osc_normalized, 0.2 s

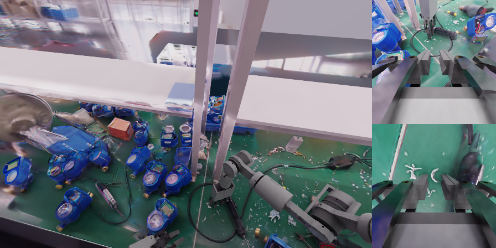R 463 -173 18, 1 0 -100, 31 -95 0, 26. L 278 24 175, 47 -60 -64, -79 -62 1, 17. Base. Camera 106 -2 954, 71 -1 -71, 0 -100 1

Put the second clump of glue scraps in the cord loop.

[-0.009, 0.004, 0.022, -0.003, 0.004, 0.005, 0.24, 0.000, 0.000, 0.000, 0.000, 0.000, 0.000, 0.49, 0.000, 0.000, 0.000]
